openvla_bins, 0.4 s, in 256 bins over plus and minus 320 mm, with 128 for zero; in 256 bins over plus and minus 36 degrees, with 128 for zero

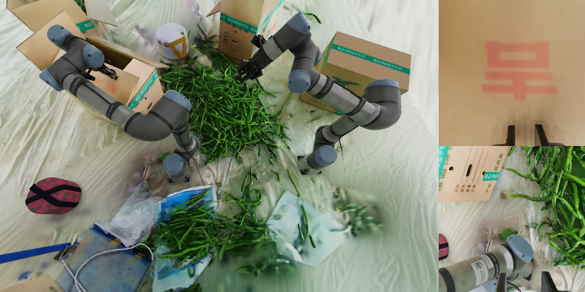R 94 -313 827, -63 38 68, 76 11 64, 33. L -582 -381 972, 8 12 99, -92 -38 13, 21. Camera 1208, 3 -37 -93

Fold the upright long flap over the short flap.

128 128 128 128 128 128 96 128 128 127 128 128 128 57
